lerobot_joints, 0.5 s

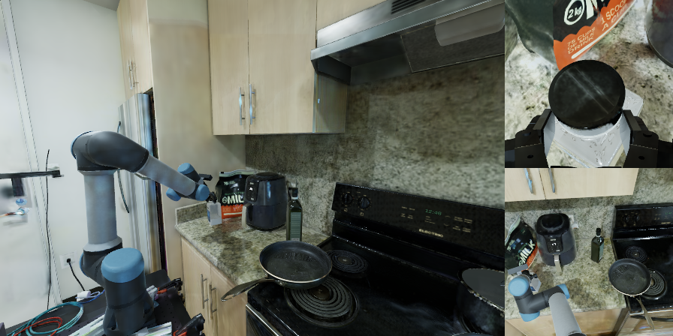R joints -158 -87 121 -164 -90 0, 487 344 188, 59 24 -77, 38 -93 0, 48. Camera -30 -754 568, 60 78 -15, 79 -61 -1
{"j1.pos": -157.7, "j2.pos": -86.7, "j3.pos": 121.1, "j4.pos": -163.7, "j5.pos": -90.2, "j6.pos": 0.0, "grip.pos": 57}

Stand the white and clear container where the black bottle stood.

{"j1.pos": -149.3, "j2.pos": -79.3, "j3.pos": 118.1, "j4.pos": -168.7, "j5.pos": -94.0, "j6.pos": 4.5, "grip.pos": 10}
